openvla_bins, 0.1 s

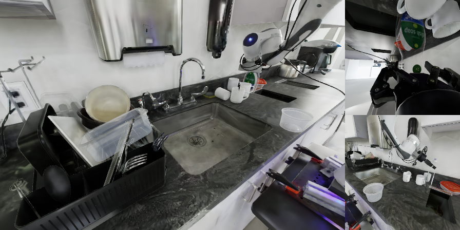R 595 -355 1002, 56 11 82, -77 -30 57, 84. Camera 393, -2 -87 -49

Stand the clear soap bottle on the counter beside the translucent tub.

128 128 128 128 128 128 134
